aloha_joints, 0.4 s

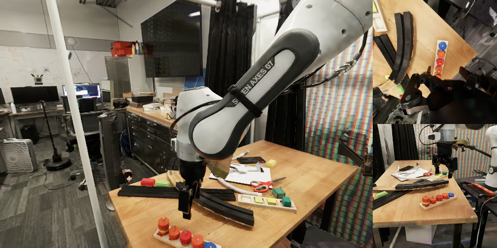R joints 16 -4 0 -144 0 142 -9, 446 133 141, 1 0 -100, -43 90 0, 82. Camera 134 462 512, 68 -68 -25, -71 -70 -2
[0.286, -0.068, 0.005, -2.511, 0.005, 2.473, -0.154, 1.00]

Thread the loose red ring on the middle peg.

[0.287, -0.061, 0.006, -2.504, 0.005, 2.471, -0.153, 1.00]
